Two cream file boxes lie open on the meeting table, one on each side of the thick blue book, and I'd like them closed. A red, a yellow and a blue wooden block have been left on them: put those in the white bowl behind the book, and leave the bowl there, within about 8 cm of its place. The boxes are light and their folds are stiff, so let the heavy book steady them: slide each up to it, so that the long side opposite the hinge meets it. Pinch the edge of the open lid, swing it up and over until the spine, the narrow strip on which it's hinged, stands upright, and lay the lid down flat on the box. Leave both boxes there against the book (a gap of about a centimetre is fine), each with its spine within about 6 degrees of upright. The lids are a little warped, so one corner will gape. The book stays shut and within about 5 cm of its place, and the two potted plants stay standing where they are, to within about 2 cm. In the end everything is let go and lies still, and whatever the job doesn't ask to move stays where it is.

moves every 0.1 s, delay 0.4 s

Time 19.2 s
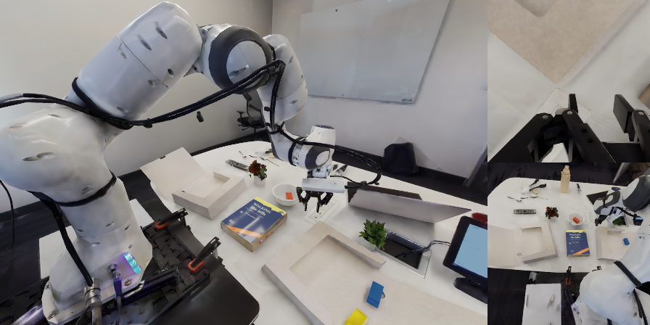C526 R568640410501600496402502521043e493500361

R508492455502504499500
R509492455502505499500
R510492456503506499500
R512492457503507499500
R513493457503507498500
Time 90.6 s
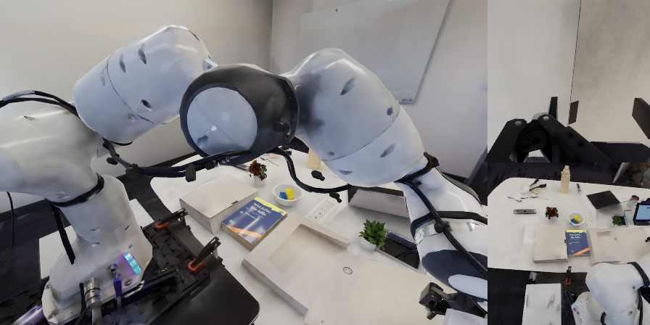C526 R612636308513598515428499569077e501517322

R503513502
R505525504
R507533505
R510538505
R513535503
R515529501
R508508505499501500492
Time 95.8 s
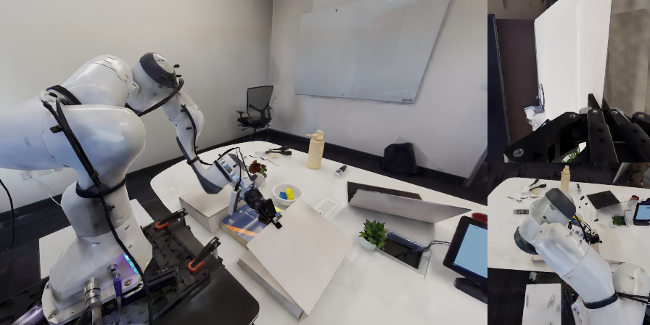C526 R530633381556529423484596525003e423517417

R494505519
R495506518
R495507518
R495507518
R495507518501500501538
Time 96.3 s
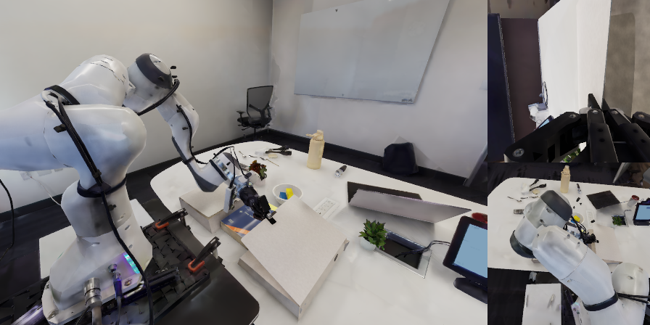C526 R525632386557527423486596523003e419517417

R495507518501500501538
R495507517501500501536
R497504510500501501527
R499501502499502500518
R501500497499502500509
R502501495
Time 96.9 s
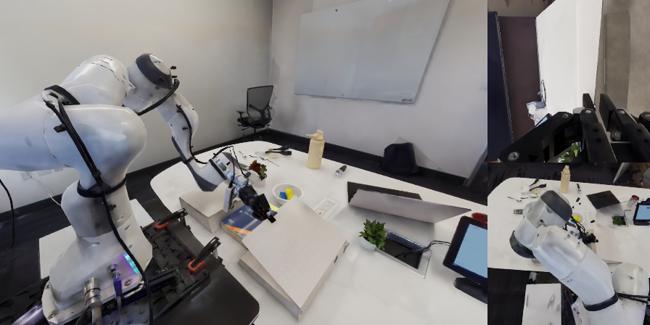C526 R525633388558528423485596524018e419517417

R503501495
R502501497
hold
hold
hold
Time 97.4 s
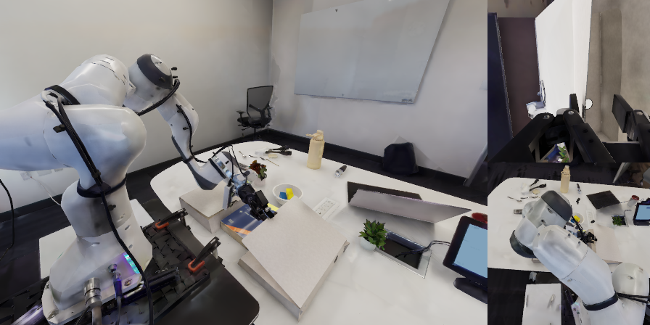C526 R524634390557528423485596525040e420517417

hold
hold
hold
hold
R500504502504498506500
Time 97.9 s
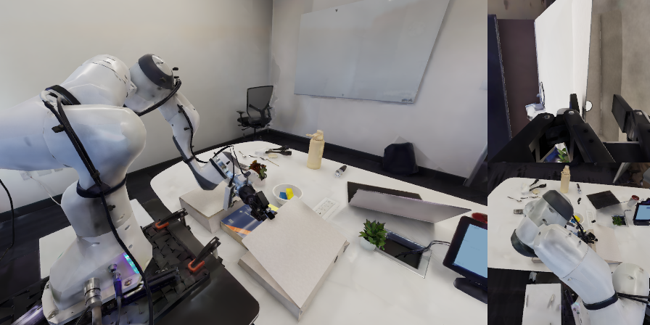C526 R524634390556529422485596524040e421517417

R499508504508497512500
R499512505513496517500
R498512503516496521500
R497510501517497522500
R495508500518497523500
R493507501519498522500
R490507501520499522500
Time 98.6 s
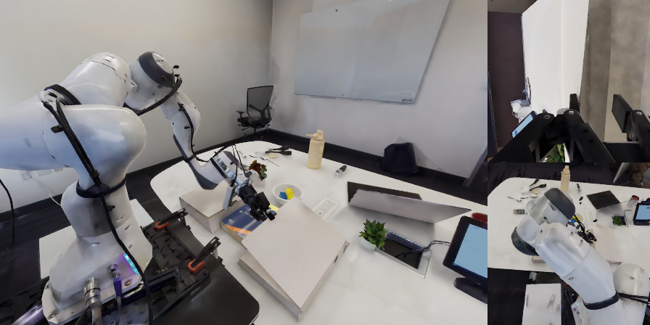C526 R524637392556538426475593529040e423515417

R488507502520499522500
R487506503520499522500
R487506503521499522500
R488506503521500521500
R488506503521500521500
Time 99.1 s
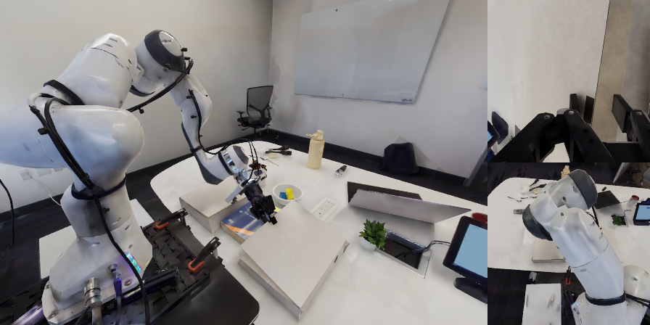C526 R525642393545564438453576545040e435502412

R488507503521501520500
R489504503516501515500
R490503503513500511500
R490504504511500509500
R488507505511500509500
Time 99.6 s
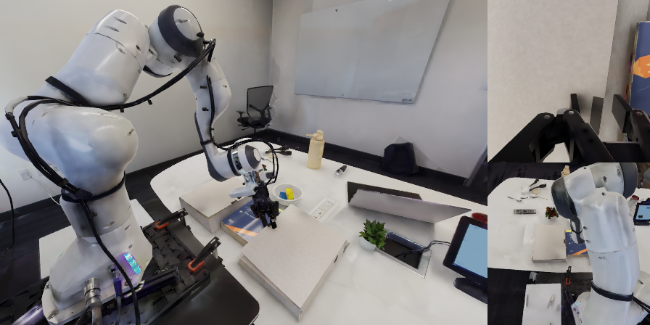C526 R524646394526585454436550558040e453491400

R488509504511500509500
R491508502509500508500
R493505501507500505500
R493505501505500503500
R493505501504500501500
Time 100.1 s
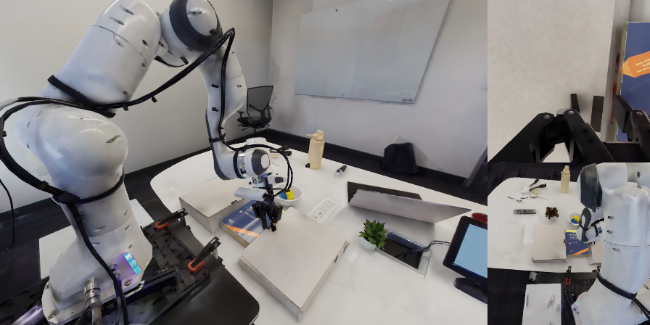C526 R523648394512593466431533565040e465487390

R493506501
R493506501
R493506501
R493506501
R493506501
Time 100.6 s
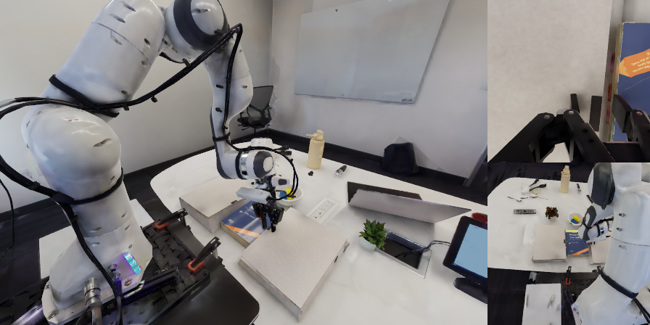C526 R523648394508595471430526566040e470486384

R491492503506500502500
R489479505509500503500
R486467508512500503500
R485457509513500503500
R481453511512500503510
R478452513510500502510
R474454515509500502516
R471457516507500502509
R470459516506500503515
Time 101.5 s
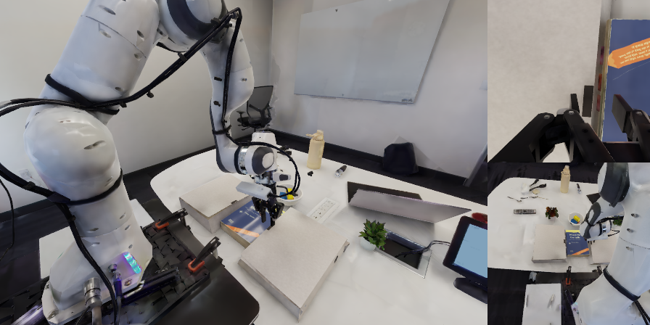C526 R522641398505598479429518568041e470480378

R472459515505500503508
R473460514505500503515
R474460513505500503508
R475461512505500502513
R476463511505500502507
